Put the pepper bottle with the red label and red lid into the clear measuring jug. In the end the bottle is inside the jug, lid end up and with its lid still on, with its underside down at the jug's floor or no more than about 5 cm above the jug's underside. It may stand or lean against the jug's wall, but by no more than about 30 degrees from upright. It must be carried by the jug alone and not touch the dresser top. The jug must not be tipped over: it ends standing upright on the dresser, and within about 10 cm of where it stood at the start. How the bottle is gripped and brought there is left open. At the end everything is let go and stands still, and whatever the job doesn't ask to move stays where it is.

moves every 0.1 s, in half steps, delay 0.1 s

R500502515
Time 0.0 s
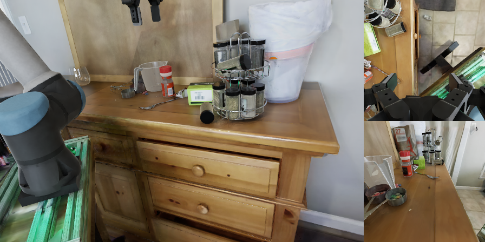C527 R473507400500600501463501407085

R499504527
R497508563
R497512585
R497522620
R497528637
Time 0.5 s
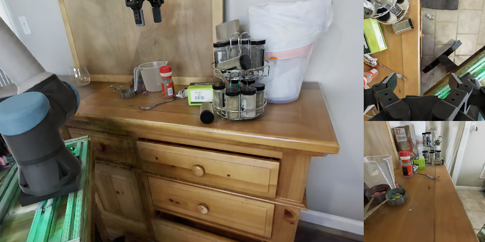C527 R473509412500600501462501407085

R494536650
R494540648
R493548646
R495552644
R494560642
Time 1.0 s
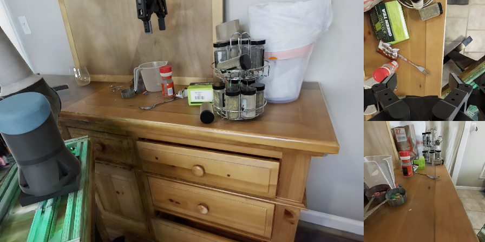C527 R472517445500600501462501407085

R495566637
R494572625498500500500
R496572614
R495566588
R497560569
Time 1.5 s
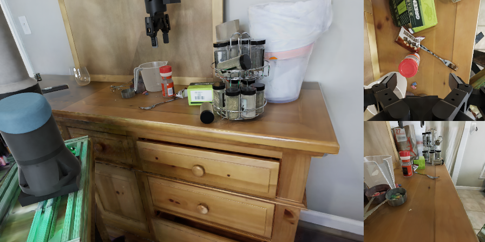C527 R472532474500600501462501407085

R496546542
R497536530
R499518511
R497510503
R498504499
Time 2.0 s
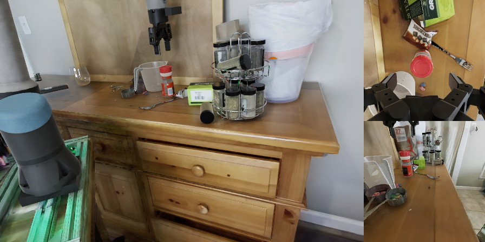C527 R472540483500600501462501407085

R498504499
R498504499
R498504499
R498504499
R498504499
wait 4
R500512500
R500522502
R499548504
R500564506
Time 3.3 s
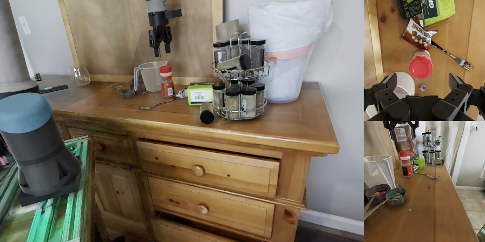C527 R471542482500600500462500407085

R500572506
R501566504
R500554502
R500544500
R500528500
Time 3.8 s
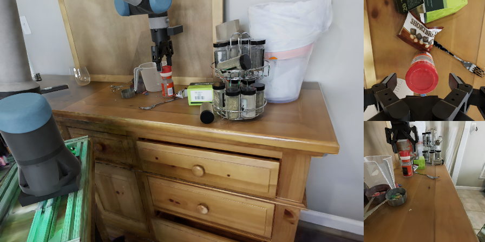C527 R471557483500600500462500407085

R500520500
R500510500
R500506500
R500500500498500500460
R500498500498500500460
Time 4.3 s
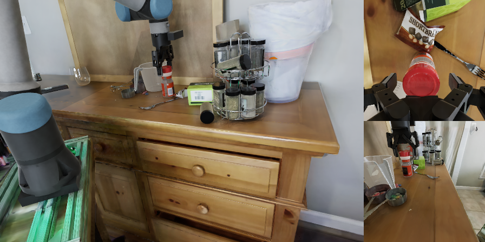C527 R471561483500600500462500407085

R502496501500500500460
R502494501500500500460
R502494501500500500460
R502494500500500500460
R502496501502500500460
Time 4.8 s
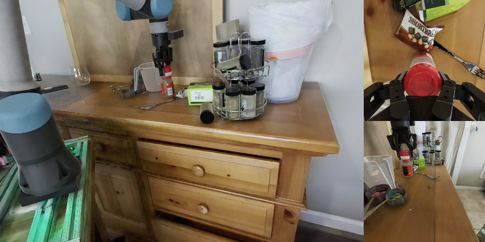C527 R471560483499600499463499407049

R502496500500500500460
hold
R502496500
hold
hold
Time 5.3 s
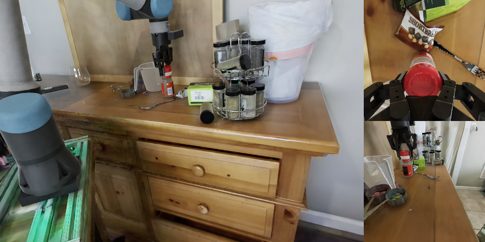C527 R471560483499600499463499407049

R500486502
R500476500
R500448500
R500426500
R501394504
R499378504
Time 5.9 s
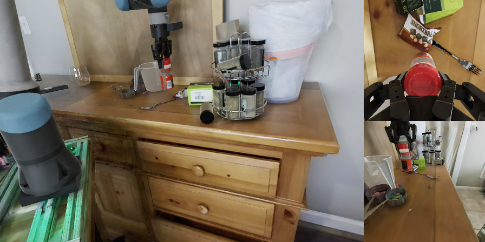C527 R471550483499600499463499407049

R497366511
R492366518
R480388552
R471410580
R460466605
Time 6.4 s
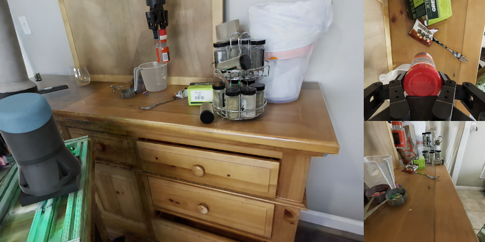C527 R469523489499600499462499407049

R459504607
R462534596
R469534580
R480528552
R485520537
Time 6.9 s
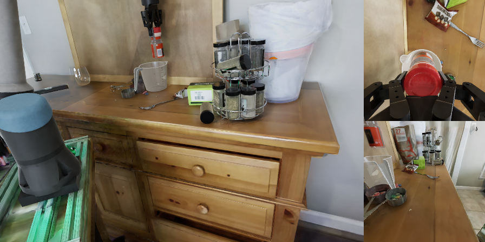C527 R462524510499600499462499407049

R492508518
R494504510
R499502502
R499502502
R499502502
R499504502
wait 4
R487502499
R477502500
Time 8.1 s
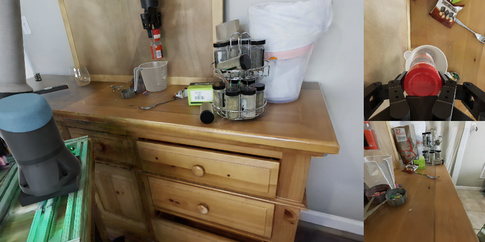C527 R460526513499600499463499407049

R465526499
R460546498501500498490
R470578497
R487592497
R500596498
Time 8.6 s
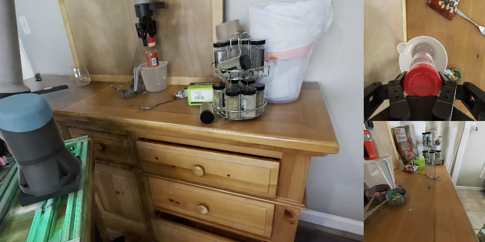C527 R454534513500600500463500407049

R500588498
R500576498
R500568498
R500554498
R500546498
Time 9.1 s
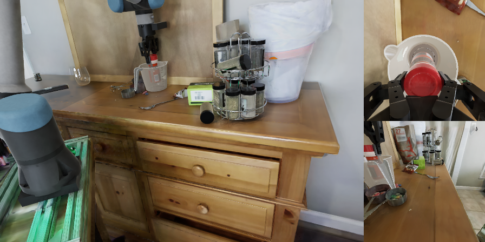C527 R454554513500600500463500407049

R500532498
R500522498
R500510498
R500506498
hold
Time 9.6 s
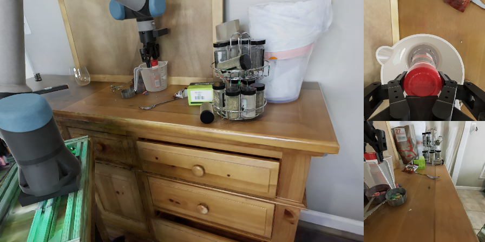C527 R454559513500600500463500407049

hold
R500502498500500500522
R500500498500500500522
R500500500500500500522
R500498500500500500516
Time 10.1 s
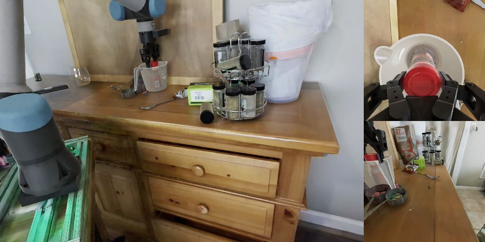C527 R453560513500600500463500407061

R500490500
R502482500
R502462501500500500515
R502448501502500500515
R502422501502500500515
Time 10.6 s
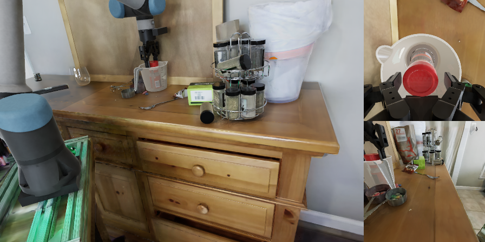C527 R453557513500600499463499407077

R500410502
R502404501
R502412501
R502434501
R502452501
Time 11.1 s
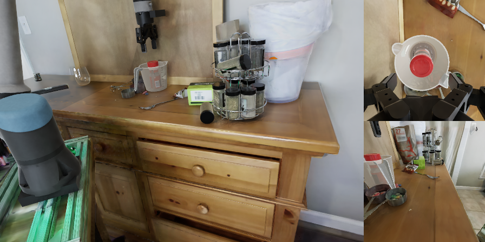C527 R453539513500600499463499407085

R502474500
R502484501
R502492501
R502492501
R502492501
R502492501
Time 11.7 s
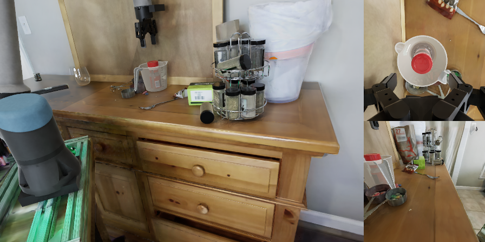C527 R453536513500600500463500407085

R502494500
hold
hold
hold
hold
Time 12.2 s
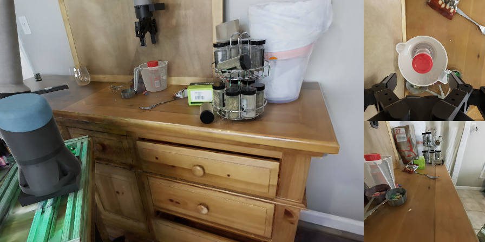C527 R454535513500600500463500407085

hold
hold
hold
hold
hold
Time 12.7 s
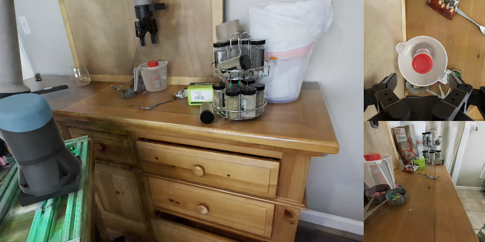C527 R454535513500600500463500407085

hold
hold
hold
hold
hold
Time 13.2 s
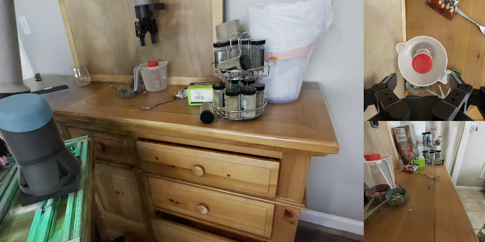C527 R454535513500600500463500407085

done
